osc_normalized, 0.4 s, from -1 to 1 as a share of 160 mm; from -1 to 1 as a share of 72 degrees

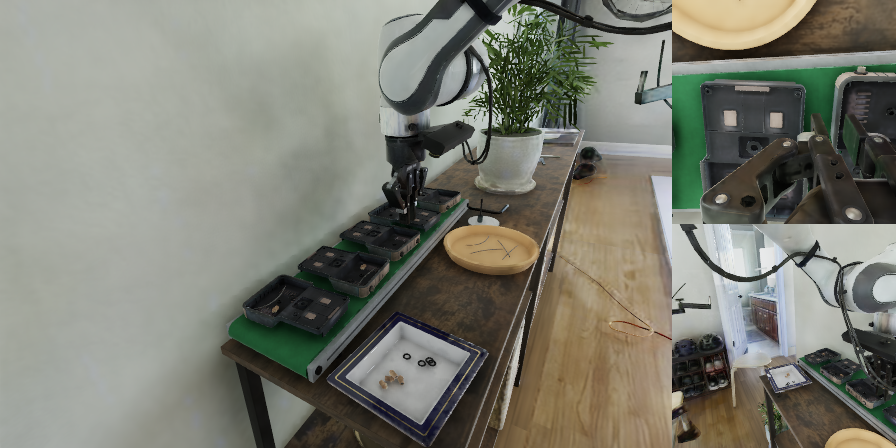R 667 -158 89, -2 -3 -100, 8 100 -3, 20. Camera 380 463 390, 55 -73 -42, -82 -57 -7

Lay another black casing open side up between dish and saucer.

[0.001, 0.002, 0.005, -0.001, -0.004, 0.000, 0.56]
